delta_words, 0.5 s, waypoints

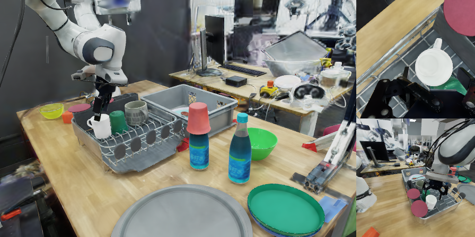R -329 372 856, -33 94 0, 2 0 100, 88. Camera 515, -2 42 91, 100 6 0

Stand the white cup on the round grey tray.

R left 9 down 29 away 4 ccw 1 tipleft 1
